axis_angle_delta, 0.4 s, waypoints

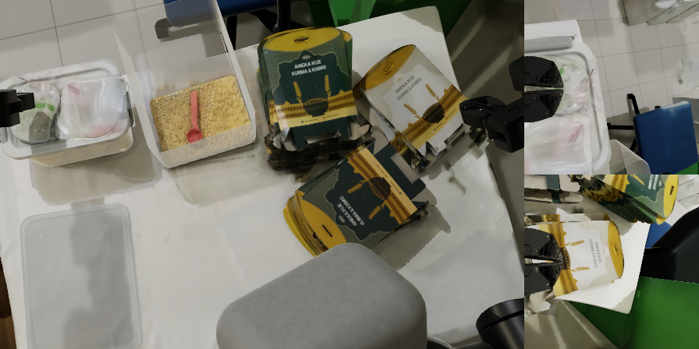R 397 -407 161, 56 17 -81, 29 -96 0, 0. L 587 366 185, 44 -10 -89, -22 -98 0, 0. Camera 147 35 1136, 21 -5 -98, -23 -97 0

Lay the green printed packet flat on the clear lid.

right position: 0.0 0.0 0.0; rotation: 0.42 -0.90 0.08 0.1
left position: 4.9 -0.6 -2.1; rotation: 0.27 0.96 0.04 3.6
